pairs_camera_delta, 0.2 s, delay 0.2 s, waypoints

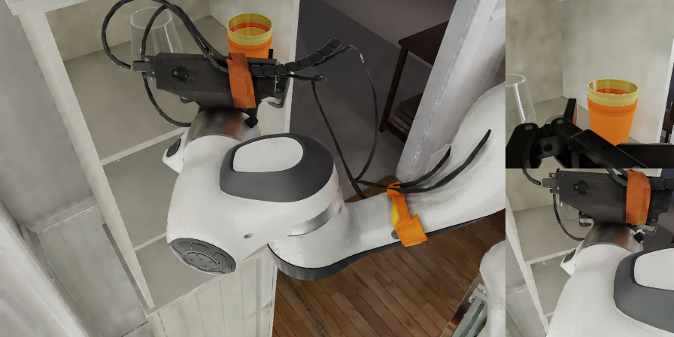R -19 -172 654, 9 -75 65, 100 6 -6, 88. Camera 981, 0 -67 -74

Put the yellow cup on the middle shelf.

position x=+0 y=+5 z=+7 rotation rx=-0.9 ry=+0.7 rz=+1.1
